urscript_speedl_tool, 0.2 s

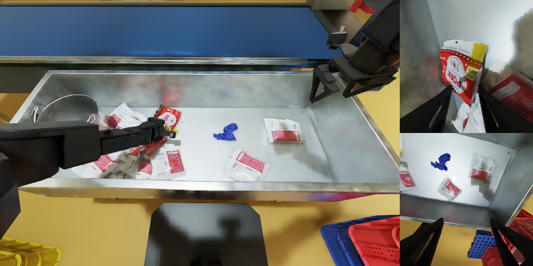R 328 286 271, 1 100 0, 99 -1 17, 90. L -192 637 406, 19 70 68, -19 71 -68, 50. Base. Camera 682, -1 87 50, 100 1 0

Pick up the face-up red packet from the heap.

speedl(in_tool([0.000, 0.000, 0.000, 0.00, 0.00, 0.00]), a=5) # right
rq_move(26) # right
speedl(in_tool([-0.012, 0.001, 0.028, -0.02, -0.02, 0.00]), a=5) # left
rq_move(130) # left
set_base([0.000, 0.000, 0.00])
